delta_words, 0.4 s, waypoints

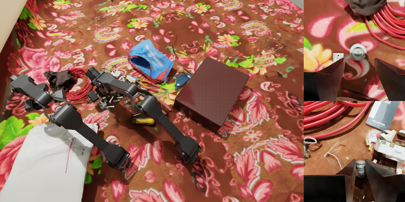R -302 829 533, -31 89 35, 75 0 67, 13. L -542 772 410, -4 99 14, 94 -1 34, 48. Camera 844, -2 87 49, 100 2 0

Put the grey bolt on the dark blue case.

R right 11 up 34 near 5 tipaway 0 close 6 L right 0 tipaway 0 open 1
